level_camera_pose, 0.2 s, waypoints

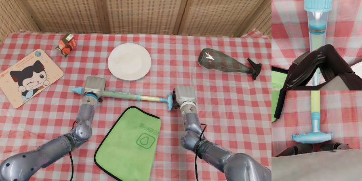R 196 856 278, -34 94 -2, 11 6 99, 13, tips -4 97 107, -20 111 139, -26 79 95, -37 81 73, -56 79 71. L -126 850 309, 34 94 -4, 9 1 100, 22, tips 13 94 114, 31 117 137, 29 79 81, 42 79 67, 57 78 57. Camera 861, 2 93 36, 100 -3 0
R549714319466594498511506599013t500500500i500500500m500500500r500500500l500500500 L469712327534594496509501600022t500500500i500500500m500500500r500500500l500500500

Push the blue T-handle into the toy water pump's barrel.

R546714320465594499511506599011 L470712327534594496510500600000
